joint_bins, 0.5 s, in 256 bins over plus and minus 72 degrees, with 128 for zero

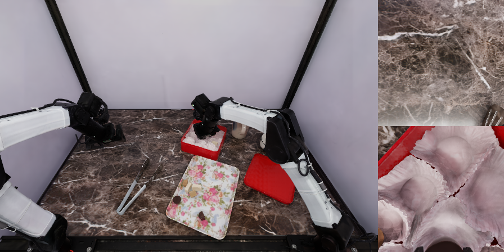R joints 42 141 127 -53 6 15, 452 -53 58, 36 15 -92, 39 -92 0, 32. L joints -9 86 64 -42 7 -22, 347 322 123, 39 -19 -90, 13 -96 26, 95. Camera -171 11 658, 76 0 -65, 0 -100 0

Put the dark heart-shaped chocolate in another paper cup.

128 128 128 128 128 128 56 128 128 128 128 128 128 255
